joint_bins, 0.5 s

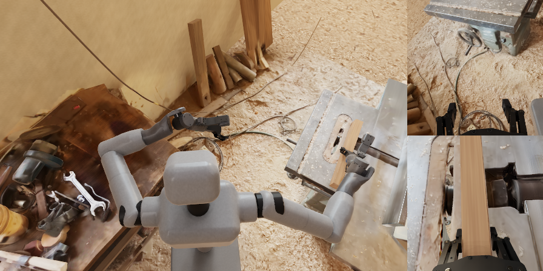R joints -30 58 42 -67 58 40 8, 330 -798 37, 61 -41 -67, -57 -82 -2, 40. L joints -82 28 74 -106 -54 49 -25, 394 -135 228, 19 -75 -63, -95 1 -30, 72. Camera -184 -20 1183, 50 -1 -87, -5 -100 -2

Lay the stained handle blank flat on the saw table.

133 128 121 131 128 125 127 0 128 128 128 128 128 128 128 255
